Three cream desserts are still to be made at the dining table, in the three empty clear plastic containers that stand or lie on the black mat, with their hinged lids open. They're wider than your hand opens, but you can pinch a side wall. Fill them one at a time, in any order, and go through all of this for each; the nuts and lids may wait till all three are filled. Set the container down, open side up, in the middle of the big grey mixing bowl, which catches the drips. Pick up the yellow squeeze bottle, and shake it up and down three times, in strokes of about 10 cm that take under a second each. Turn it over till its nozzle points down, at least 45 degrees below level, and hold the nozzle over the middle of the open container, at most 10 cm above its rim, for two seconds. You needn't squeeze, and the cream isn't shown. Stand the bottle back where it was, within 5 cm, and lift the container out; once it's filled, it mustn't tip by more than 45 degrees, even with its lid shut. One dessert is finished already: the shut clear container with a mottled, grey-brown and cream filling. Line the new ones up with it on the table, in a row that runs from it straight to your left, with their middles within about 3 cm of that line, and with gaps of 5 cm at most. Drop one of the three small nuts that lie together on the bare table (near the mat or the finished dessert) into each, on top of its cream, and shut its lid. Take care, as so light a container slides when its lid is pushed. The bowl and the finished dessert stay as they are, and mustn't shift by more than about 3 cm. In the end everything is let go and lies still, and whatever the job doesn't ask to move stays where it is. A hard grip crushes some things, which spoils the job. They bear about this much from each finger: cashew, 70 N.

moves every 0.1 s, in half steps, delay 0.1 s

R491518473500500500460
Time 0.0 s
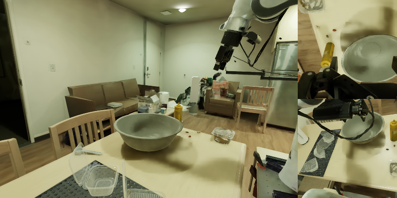C513 R582505431480596518436501423088e688458343

R480538446500500500460
R465566403501488498460
R455584374501480498462
R451594354504458497472
R453598350504438495482
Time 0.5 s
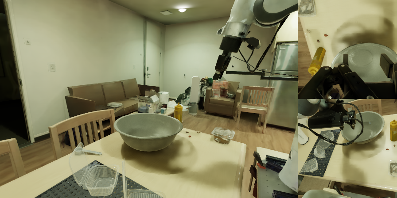C513 R578512421482597515440502420056e689459343

R453598348507418495491
R454596351508404493500
R454594353509396491500
R452594352511392492500
R447592352512390490500
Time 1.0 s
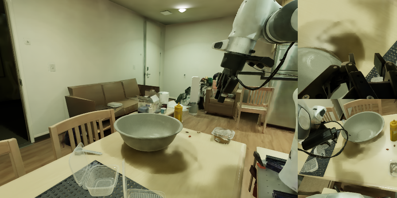C513 R568532389482598510492509401037e696459353

R446594349513390491500
R445594349514390494500
R443594348514390494500
R443594348515390496500
R442594350517390497500
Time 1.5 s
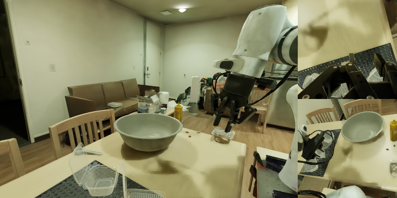C513 R559549361481598507557516420037e686451365

R439596350518390500500
R436594349519390502500
R432594347516400503500
R431596344513408504500
R429606348508432502500
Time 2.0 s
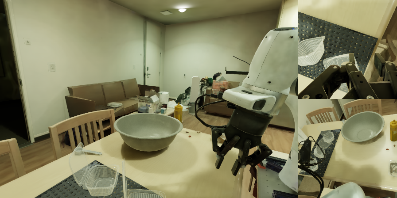C513 R551566333476597504593525474037e661444367

R428614351504450500500
R432616385500474500500
R433616414496490498500
R447584450494498499500
R460548472
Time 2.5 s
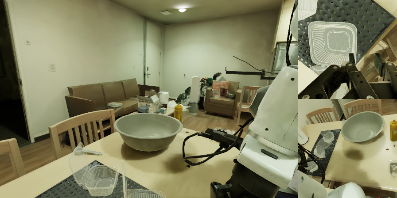C513 R543585312474597502597526502037e631447362

R471518486
R478498494
R484490497
R487490498
R491494500
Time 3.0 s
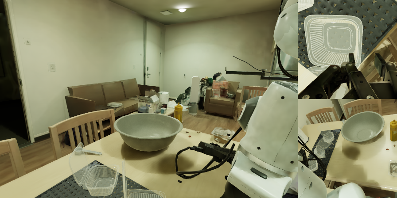C513 R540590310475597500597525502037e621450362

R495496502
R496498503
hold
hold
hold
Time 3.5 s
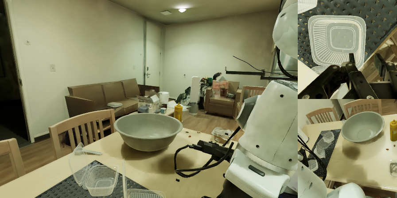C513 R538589310474597499597526501037e621450362

hold
R501486489501504498500
R501474480501506498500
R496488476501512498500
R495506478504518497500
R500514487504514497500
R502516492504510495500
R502514496504504495500
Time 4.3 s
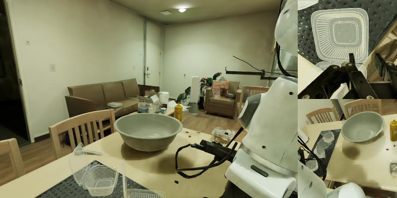C513 R537588306473596499596527494037e621450362

R500510500506502496500
R502508501506502496500
R502508501506502496500
R503506499
R501504498
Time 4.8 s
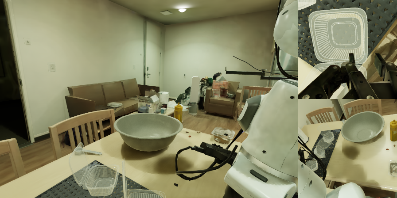C513 R537589306474597501596526493037e619451361

hold
hold
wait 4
R505488503
R508478506500496500500
R508490511500494500500
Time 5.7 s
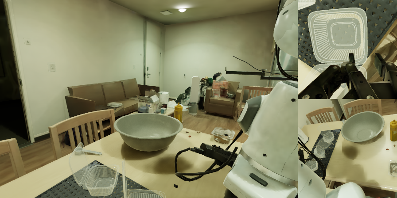C513 R537589306475597502596526493037e619451361

R508502515502490501500
R509506513502492501500
R509506513500492500500
R506504512500492500500
R505502509499492502500
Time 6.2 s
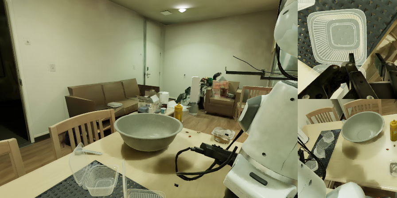C513 R537589306475597502597525493037e619451361

R505500509499492502500
R505500509499492502500
R503500508499494502500
R499498506
R500496504
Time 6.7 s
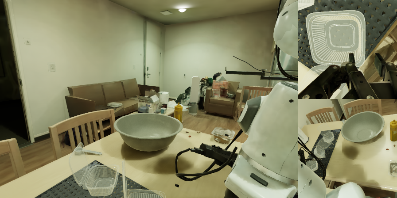C513 R538590307475597502597525496037e619451361

R499494502
R500494500
R500494500
hold
hold
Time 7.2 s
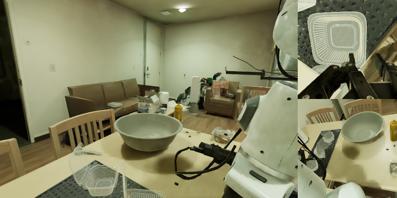C513 R537589308474597501597526496037e620450362

hold
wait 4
R504490497
R504480497
R502492496
R498508499
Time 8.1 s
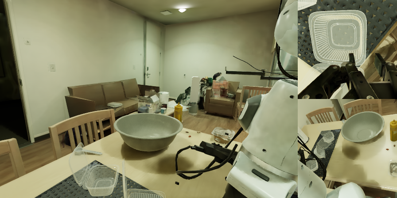C513 R537588307474596501596526497037e620450362

R499514502
R499514502
R497512501
R497510501
R496508500
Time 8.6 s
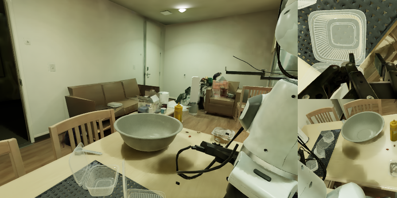C513 R538589307474596501596526497037e620450362

R496506500
R495502497
R494500495
R496498494
R498498495
